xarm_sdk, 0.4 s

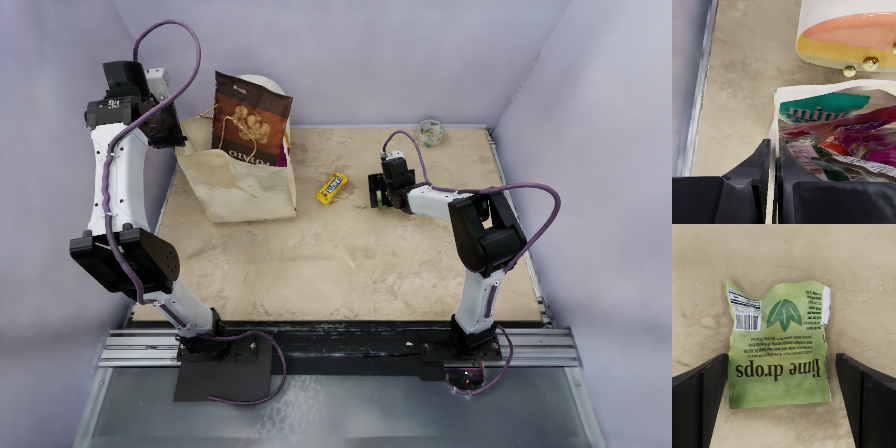R 448 -165 23, 69 0 -73, 10 -99 9, 87. L 438 391 285, 68 11 -73, 19 -98 2, 4. Camera -108 12 857, 48 0 -88, 0 -100 0
right.set_servo_cartesian([447.7, -164.8, 22.7, 172.6, -42.9, 10.6])
right.set_gripper_position(843)
left.set_servo_cartesian([437.7, 390.6, 285.4, 178.6, -43.3, 11.7])
left.set_gripper_position(40)

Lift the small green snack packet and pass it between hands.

right.set_servo_cartesian([440.1, -162.8, 19.2, 179.2, -43.1, 6.2])
right.set_gripper_position(839)
left.set_servo_cartesian([437.9, 390.6, 285.3, 178.5, -43.4, 11.7])
left.set_gripper_position(0)
